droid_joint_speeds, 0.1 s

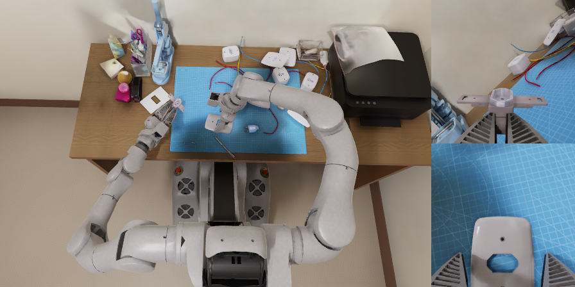R joints 9 -18 -114 -79 71 -50 26, 534 23 29, 5 24 -97, 97 -23 -1, 95. L joints 102 50 11 -97 -6 -16 -3, 589 222 85, 88 -45 -16, -45 -68 -57, 12. Camera -15 55 1252, 34 -1 -94, 1 -100 2

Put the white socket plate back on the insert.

[-0.04, 0.02, -0.02, 0.05, -0.02, 0.03, 0.00, 0.20, 0.00, 0.00, 0.00, 0.00, 0.00, 0.00, 0.00, 1.00]
